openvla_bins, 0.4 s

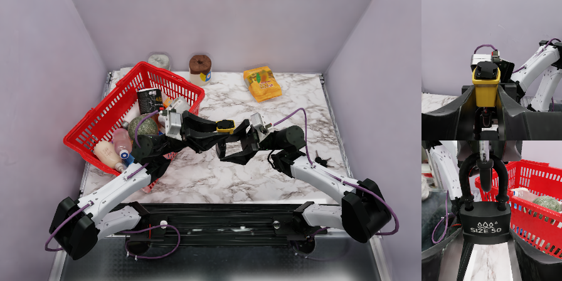R 39 24 746, -97 3 -24, -15 -87 46, 57. L 33 -30 649, 88 -32 -35, 13 87 -47, 25. Camera 973, 2 -47 -88

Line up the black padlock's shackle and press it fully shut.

131 117 111 139 127 131 41 133 132 145 116 119 135 0
